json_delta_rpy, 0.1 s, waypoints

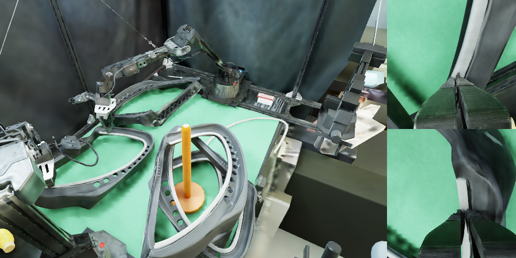R 268 70 83, 1 36 -93, 51 -80 -31, 0. L 251 345 91, 2 0 -100, -86 51 -2, 0. Camera -335 523 723, 34 -65 -68, -89 -47 1

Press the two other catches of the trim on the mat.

{"right": {"position": {"x": -1.4, "y": -1.7, "z": 3.8}, "rotation": {"roll": -1.4, "pitch": 0.6, "yaw": 0.0}, "grip": 0.01}, "left": {"position": {"x": -2.6, "y": 0.3, "z": 13.7}, "rotation": {"roll": 1.2, "pitch": 0.8, "yaw": 0.2}}}
